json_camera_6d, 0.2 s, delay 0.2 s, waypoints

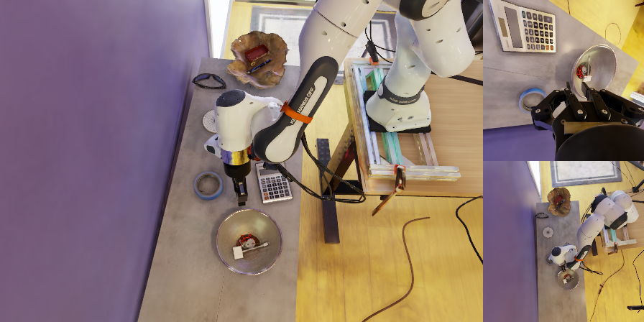R -3 109 993, 6 74 67, 19 65 -74, 33. Camera 1058, 1 -46 -89
{"arm": {"position": [-0.003, 0.109, 0.993], "rotation": [0.980, -0.172, 0.096, 0.186, 0.649, -0.738], "gripper": 0.033}}

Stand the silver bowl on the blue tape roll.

{"arm": {"position": [0.002, 0.147, 1.024], "rotation": [0.980, -0.177, 0.095, 0.189, 0.645, -0.741], "gripper": 0.032}}
